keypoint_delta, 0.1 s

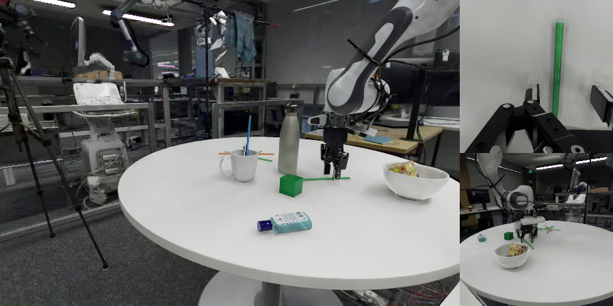R 347 286 779, 2 100 -1, 10 -1 -99, 60. Camera 305, 0 26 97, 100 -1 0

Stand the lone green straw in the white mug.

R499508508495500506498501497
